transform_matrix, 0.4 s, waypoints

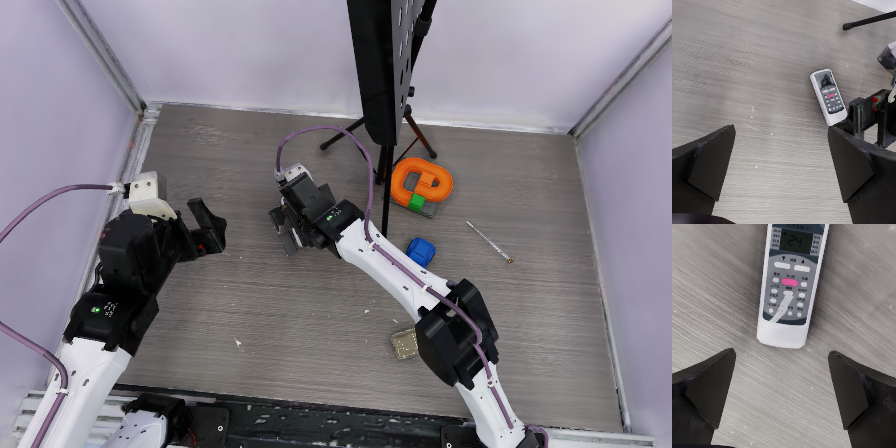R 398 85 60, 43 32 -84, 56 -83 -3, 86. L 335 270 217, 88 -3 -48, 11 -96 26, 87. Camera 61 6 892, 40 2 -92, 7 -100 1
right matrix: 0.705 0.563 0.432 0.398 0.463 -0.826 0.321 0.085 0.538 -0.026 -0.843 0.060; gripper: 0.086
left matrix: 0.472 0.105 0.875 0.335 0.275 -0.961 -0.032 0.270 0.838 0.256 -0.482 0.217; gripper: 0.087

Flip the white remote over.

right matrix: 0.718 0.437 0.541 0.431 0.351 -0.900 0.260 0.099 0.601 0.003 -0.800 0.068; gripper: 0.087
left matrix: 0.471 0.105 0.876 0.335 0.275 -0.961 -0.032 0.270 0.838 0.256 -0.482 0.217
